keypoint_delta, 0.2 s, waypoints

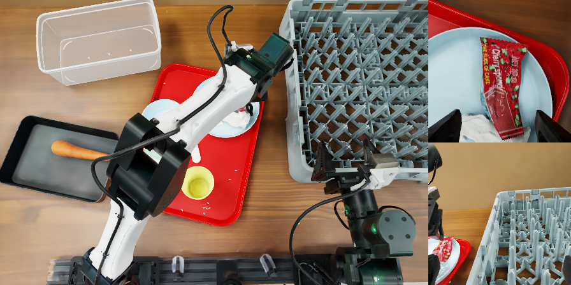R 263 595 186, -10 5 99, 99 11 9, 95. L 61 697 364, -7 91 40, 99 2 13, 56. Camera 789, 0 95 31, 100 0 0

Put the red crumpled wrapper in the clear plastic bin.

R500500500 L485557525508501501491501499
